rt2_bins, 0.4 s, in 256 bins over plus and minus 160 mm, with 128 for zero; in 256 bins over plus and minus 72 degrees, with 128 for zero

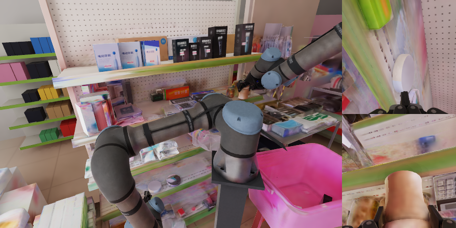R 612 194 -201, 60 22 -77, -35 94 0, 62. L 177 737 -772, 89 9 -45, 45 4 89, 0. Camera -504 397 146, 88 22 -43, 23 -97 -5

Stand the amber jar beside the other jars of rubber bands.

0 151 141 124 128 128 128 191 128 128 128 128 128 128 255
